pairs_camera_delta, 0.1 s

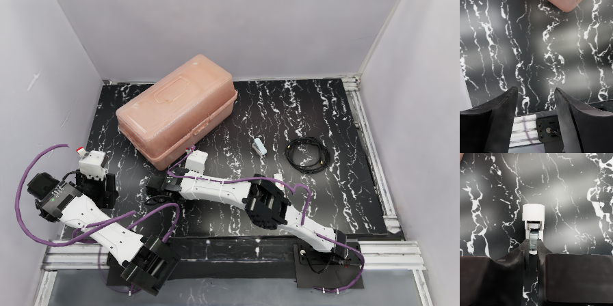R -116 113 978, 22 -22 95, 95 25 -16, 11. L -367 116 839, 12 -24 96, 99 15 -8, 50. Camera 953, 0 -50 -87

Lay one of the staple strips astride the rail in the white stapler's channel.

R: position x=-1 y=+2 z=+1 rotation rx=-0.2 ry=+0.0 rz=+0.2 grip=-11 | L: position x=+0 y=+0 z=+0 rotation rx=+0.1 ry=+0.0 rz=+0.0 grip=+1
